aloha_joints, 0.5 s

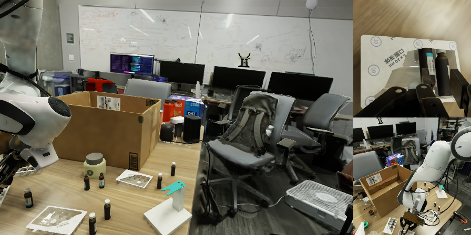R joints 1 36 27 -133 77 157 -6, 386 314 55, -13 63 -77, 75 57 34, 22. Camera 27 -302 449, 95 17 -27, 20 -97 9
[0.017, 0.622, 0.467, -2.322, 1.340, 2.733, -0.106, 0.26]

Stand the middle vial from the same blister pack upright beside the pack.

[0.046, 0.673, 0.444, -2.283, 1.254, 2.721, -0.101, 0.27]
